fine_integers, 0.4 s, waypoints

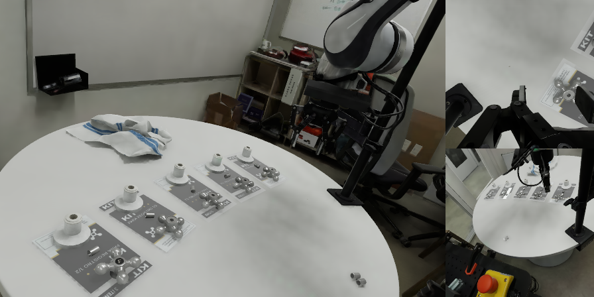R 544 -281 144, -1 1 -100, 94 33 -1, 58. Camera 380 460 403, 43 -81 -41, -80 -55 25
54371,-28134,14434,-18118,-25488,15,5836

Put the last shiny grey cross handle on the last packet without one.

51491,-26588,17415,-18185,-25611,-36,8760
